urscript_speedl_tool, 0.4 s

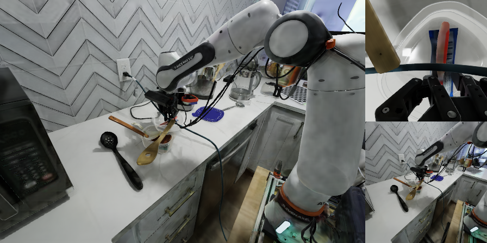R -55 452 731, 0 100 0, -78 0 63, 29. Camera 488, 3 53 85, 100 -5 0

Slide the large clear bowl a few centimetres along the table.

speedl(in_tool([0.000, -0.001, -0.070, 0.00, 0.00, 0.00]), a=5)
rq_move(174)
